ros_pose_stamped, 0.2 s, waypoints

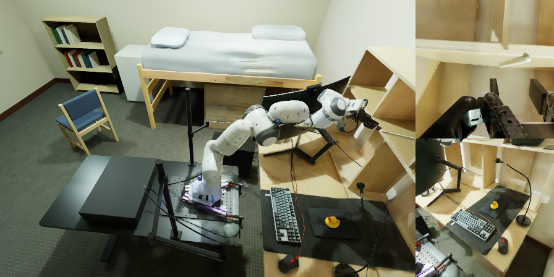R 864 188 535, 89 -23 -38, 22 97 -9, 40. Camera 50 -756 1233, -7 73 -68, 99 10 0
pose: {position: {x: 0.8643, y: 0.1885, z: 0.5352}, orientation: {x: 0.066, y: 0.829, z: -0.097, w: 0.547}}
gripper: {position: 0.0400}

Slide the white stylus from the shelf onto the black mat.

pose: {position: {x: 0.8977, y: 0.1940, z: 0.5435}, orientation: {x: 0.099, y: 0.810, z: -0.096, w: 0.569}}
gripper: {position: 0.0397}
